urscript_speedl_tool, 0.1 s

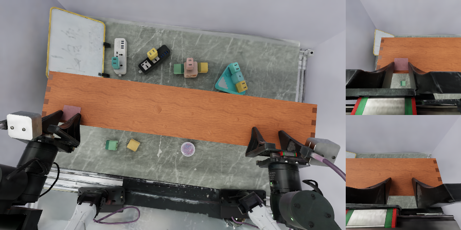R 244 466 -10, 10 34 93, 99 0 -11, 66. L -260 465 31, 13 37 92, 99 -1 -14, 44. Camera 853, 1 100 7, 100 -1 0

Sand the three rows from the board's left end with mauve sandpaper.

speedl(in_tool([0.000, 0.000, 0.000, 0.00, 0.00, 0.00]), a=5) # right
rq_move(71) # right
speedl(in_tool([0.009, 0.075, 0.003, 0.02, 0.03, 0.05]), a=5) # left
rq_move(176) # left
